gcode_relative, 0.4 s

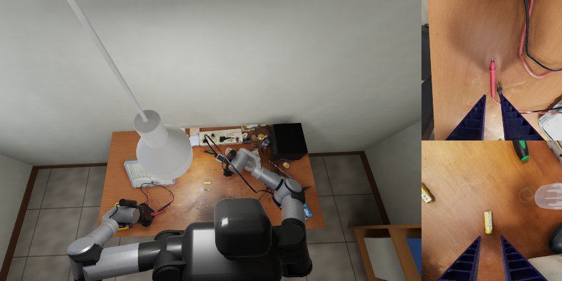R 410 -48 70, 15 21 -97, 82 -57 1, 31. L 167 403 57, 6 -17 -98, 94 35 0, 24. Camera 61 51 1336, 40 0 -92, -4 -100 -2

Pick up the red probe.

T1 G91 G1 X-1.2 Y4.6 Z-5.5 A0.0 B0.0 C1.1 S29.6
T2 G91 G1 X-0.1 Y0.3 Z0.0 A0.0 B0.0 C0.0 S26.1
